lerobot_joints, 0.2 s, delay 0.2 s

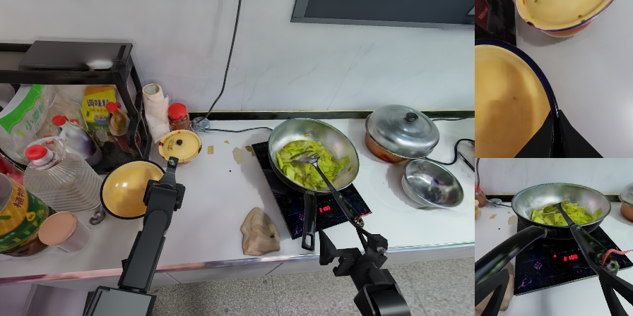R joints 1 6 -1 -113 -6 -1 42, 448 -227 189, 94 1 -34, 1 -100 0, 99. L joints 41 -12 -26 55 10 5 -58, 638 236 87, 58 15 -80, -13 -95 -27, 5. Camera 312 88 736, 56 -11 -82, -8 -99 8
{"right_j1.pos": 1.2, "right_j2.pos": 6.2, "right_j3.pos": -1.1, "right_j4.pos": -113.2, "right_j5.pos": -6.3, "right_j6.pos": -1.2, "right_j7.pos": 42.1, "right_grip.pos": 99, "left_j1.pos": 40.7, "left_j2.pos": -12.2, "left_j3.pos": -26.1, "left_j4.pos": 55.2, "left_j5.pos": 9.8, "left_j6.pos": 4.8, "left_j7.pos": -57.8, "left_grip.pos": 5}

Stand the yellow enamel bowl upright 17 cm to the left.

{"right_j1.pos": 1.2, "right_j2.pos": 6.2, "right_j3.pos": -1.1, "right_j4.pos": -113.2, "right_j5.pos": -6.3, "right_j6.pos": -1.2, "right_j7.pos": 42.1, "right_grip.pos": 99, "left_j1.pos": 40.0, "left_j2.pos": -12.2, "left_j3.pos": -25.8, "left_j4.pos": 54.3, "left_j5.pos": 10.3, "left_j6.pos": 4.8, "left_j7.pos": -57.8, "left_grip.pos": 0}
